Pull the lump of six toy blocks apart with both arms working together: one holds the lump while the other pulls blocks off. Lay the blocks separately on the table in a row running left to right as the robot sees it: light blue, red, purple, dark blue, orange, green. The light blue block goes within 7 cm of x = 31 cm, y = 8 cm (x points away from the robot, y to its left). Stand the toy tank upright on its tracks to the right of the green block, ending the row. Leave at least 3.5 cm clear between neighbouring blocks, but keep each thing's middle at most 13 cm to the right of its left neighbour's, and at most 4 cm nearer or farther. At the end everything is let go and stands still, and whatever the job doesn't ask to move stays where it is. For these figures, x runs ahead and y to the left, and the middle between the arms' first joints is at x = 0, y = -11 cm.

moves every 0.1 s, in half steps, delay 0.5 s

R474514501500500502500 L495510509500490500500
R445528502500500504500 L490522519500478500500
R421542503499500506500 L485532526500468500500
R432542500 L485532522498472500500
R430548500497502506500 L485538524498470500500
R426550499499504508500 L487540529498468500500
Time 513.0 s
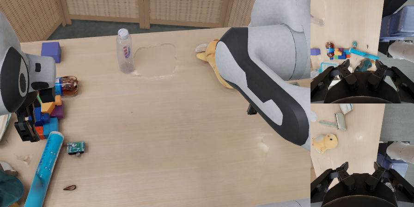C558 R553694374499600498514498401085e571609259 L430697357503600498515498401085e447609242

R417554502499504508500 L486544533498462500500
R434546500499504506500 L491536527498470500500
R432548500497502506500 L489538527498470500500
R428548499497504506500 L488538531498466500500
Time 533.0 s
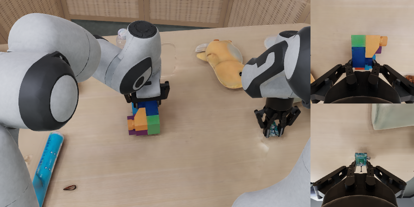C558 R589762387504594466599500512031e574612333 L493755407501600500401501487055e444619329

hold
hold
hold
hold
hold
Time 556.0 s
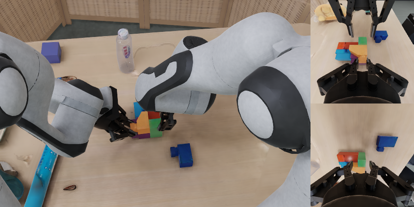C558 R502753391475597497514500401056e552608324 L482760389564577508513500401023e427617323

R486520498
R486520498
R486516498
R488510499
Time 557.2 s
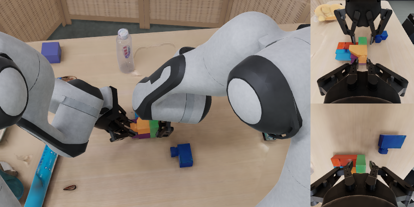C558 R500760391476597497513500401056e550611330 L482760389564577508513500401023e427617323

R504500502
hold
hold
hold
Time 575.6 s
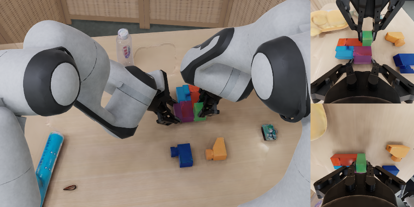C558 R535759406473596497512500401029e561612334 L516766407564577507511500401052e442632341

R518470488
R536466468
R556462450
R557466444
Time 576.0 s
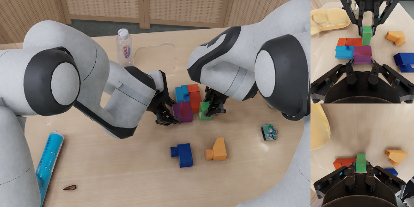C558 R539759406473596497511500401029e563611334 L516767407564577507512500401052e442632341

R567474429
R570482420
R562488423
R564492419
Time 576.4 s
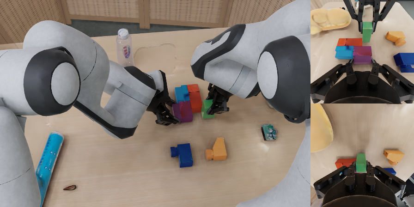C558 R543756406473596497511500401029e564610331 L516767407564577508512500401052e442632341

R560492422
R553490428
R542490438
R533492445
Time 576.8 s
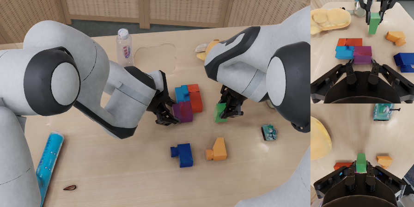C558 R551754400473596497511500401029e565607325 L516767407564577508512500401052e442632341

R526494453
R523496456
R521498460
R518498464
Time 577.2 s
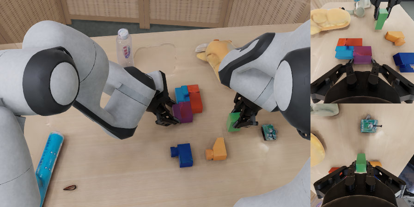C558 R561754392474596497511500401029e567605320 L516767407564576507512500401052e442632341

R516498466
R516498466
R516498466
R514496469
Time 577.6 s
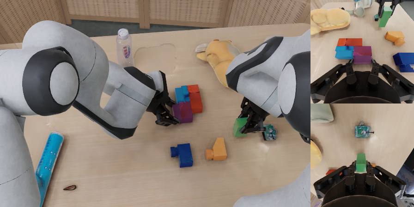C558 R564754388474596497512500401029e567605318 L516767407564576507512500401052e442632341

R509496475
R505494478
R502494480
R502494480
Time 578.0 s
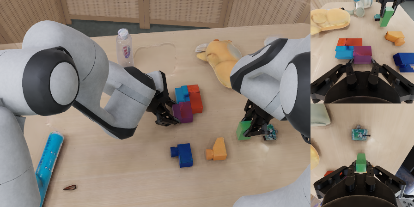C558 R567755386474596497512500401029e568604317 L516767407564576507512500401052e442632341

R502494480
R502496482
R501496488
R501496494
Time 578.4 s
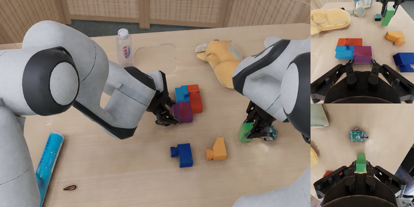C558 R568755385474596497512500401029e568604316 L516767407564577507512500401052e442632341

hold
hold
hold
hold
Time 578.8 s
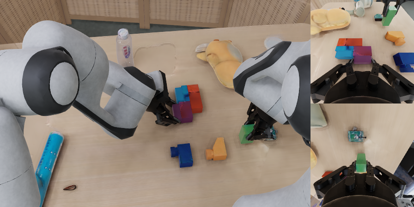C558 R568755383474596497512500401029e568604315 L516767407564577508512500401052e442632341

hold
hold
hold
hold
